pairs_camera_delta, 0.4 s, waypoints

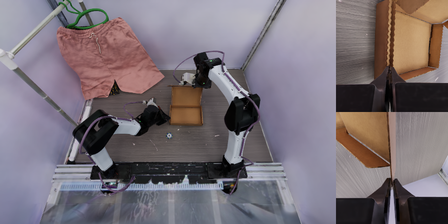R 219 -147 871, 4 18 98, 6 -98 17, 2. L 1 32 911, 52 -30 80, 70 -37 -61, 0. Camera 855, -1 -49 -87

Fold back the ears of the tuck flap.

R: position x=+0 y=+3 z=-1 rotation rx=+0.0 ry=+1.1 rz=+6.7 grip=-2 | L: position x=+0 y=+0 z=+0 rotation rx=+0.0 ry=-0.1 rz=-0.1
